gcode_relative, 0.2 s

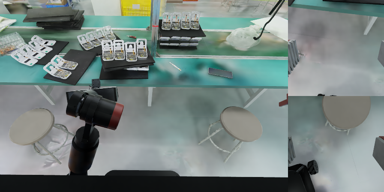R 441 -640 215, 30 -10 -95, -30 -95 1, 70. L 460 172 265, 68 14 -72, 17 -98 -3, 70. Base. Head 0 52. Camera 108 -1 697, 62 0 -79, 1 -100 1

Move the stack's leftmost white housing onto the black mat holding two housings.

M100 (base) 8.8 1.6 0.0
